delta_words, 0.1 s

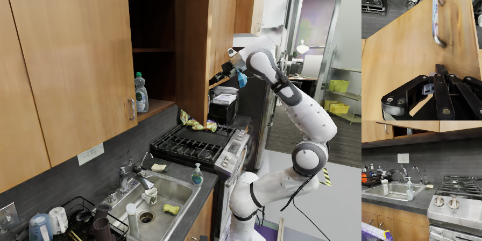R 131 174 1013, -73 61 29, -36 1 -93, 0. Camera 880, 0 34 94, 100 0 0

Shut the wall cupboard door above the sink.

R left 66 down 4 near 23 tipnear 1 cw 4
